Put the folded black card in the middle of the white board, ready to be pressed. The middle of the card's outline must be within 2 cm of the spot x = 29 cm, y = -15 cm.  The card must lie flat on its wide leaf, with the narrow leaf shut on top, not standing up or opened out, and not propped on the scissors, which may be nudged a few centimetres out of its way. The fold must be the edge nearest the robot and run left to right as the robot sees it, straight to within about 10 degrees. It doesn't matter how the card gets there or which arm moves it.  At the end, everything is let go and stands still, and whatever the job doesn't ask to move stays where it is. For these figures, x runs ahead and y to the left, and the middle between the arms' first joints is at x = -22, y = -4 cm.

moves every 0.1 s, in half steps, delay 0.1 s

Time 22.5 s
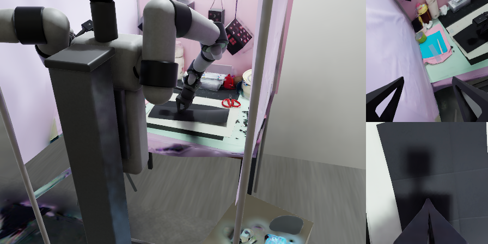C531 R495678563466593513535500594000e522570493 L408602540522562575573541445089e352548438

R535510495
R533510494
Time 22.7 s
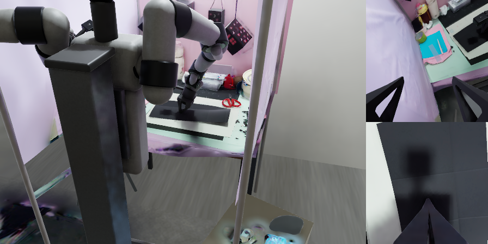C531 R497678564466593513535500594000e522571493 L408602540522562575573541445089e352548438

R533510494
R532510493
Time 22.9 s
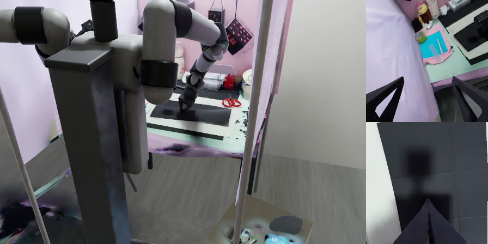C531 R498678564466593513535500594000e522571493 L408602540522562575573541445089e352548438

R527508492
R521510490
